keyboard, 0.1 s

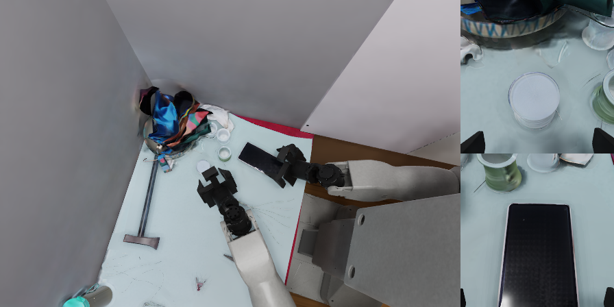R 148 891 216, -67 63 38, 49 0 87, 89. L -66 882 164, -41 60 69, 86 0 51, 71. Camera 966, 0 96 27, 100 0 0

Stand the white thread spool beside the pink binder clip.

L> a6 f8 w6 q1
